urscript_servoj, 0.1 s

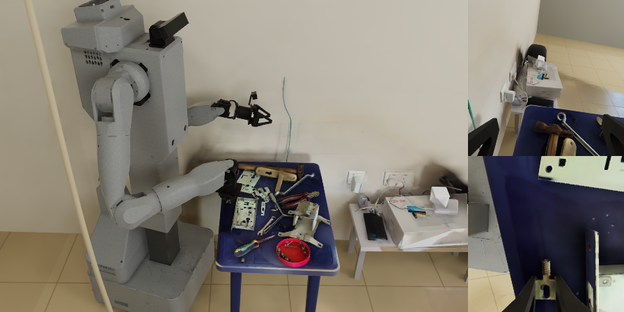R joints -9 -26 47 108 50 -44 86, 349 3 13, -10 24 -97, 99 11 -7, 17. L joints -29 -6 8 -138 13 29 -13, 434 308 271, 94 27 -21, 31 -93 19, 89. Camera 860 -1457 1302, -26 78 -56, 95 32 0
servoj([-0.1610, -0.4608, 0.8227, 1.8880, 0.8775, -0.7615, 1.5041]) # right
rq_move(206) # right
servoj([-0.5056, -0.1006, 0.1400, -2.4155, 0.2223, 0.5102, -0.2290]) # left
rq_move(3) # left

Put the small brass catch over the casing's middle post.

servoj([-0.1787, -0.4655, 0.8245, 1.9043, 0.8883, -0.7794, 1.5375]) # right
rq_move(255) # right
